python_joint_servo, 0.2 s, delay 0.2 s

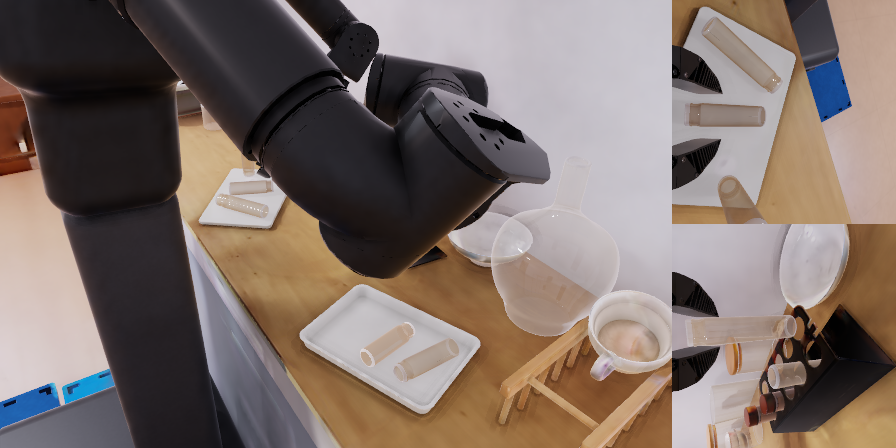R joints -31 -53 50 -121 118 -36 17, 468 -74 198, 62 54 -57, -65 76 0, 29. L joints 93 166 34 -50 -42 -78 -7, 298 284 70, -53 20 -82, 36 93 0, 45. Camera -85 -708 580, 42 74 -53, 87 -49 0
right.servo_j([-0.543, -0.920, 0.871, -2.110, 2.062, -0.632, 0.298])
right.gripper.move(0.029)
left.servo_j([1.615, 2.905, 0.593, -0.878, -0.727, -1.366, -0.128])
left.gripper.move(0.045)

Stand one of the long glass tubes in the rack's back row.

right.servo_j([-0.534, -0.904, 0.885, -2.098, 2.081, -0.622, 0.302])
right.gripper.move(0.015)
left.gripper.move(0.044)
